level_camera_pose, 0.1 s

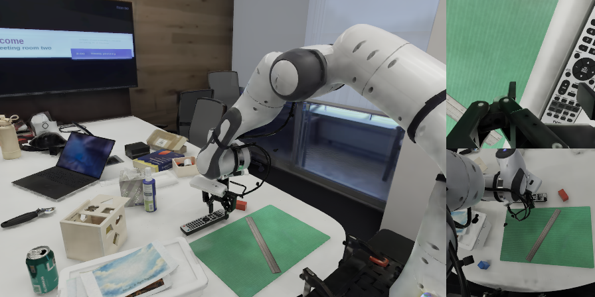R -2 605 927, 2 100 0, -84 1 54, 68. Camera 662, 1 34 94, 100 -2 0
R499651482502600500416501554068

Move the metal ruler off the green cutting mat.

R512647473501600500405500532065
